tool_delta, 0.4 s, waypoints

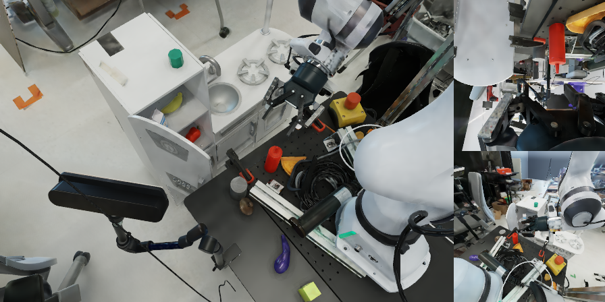R 109 708 413, -57 42 -71, 79 5 -61, 67. Camera 1212, -2 90 44, 100 2 0

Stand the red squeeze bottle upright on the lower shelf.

R504524506494506503500
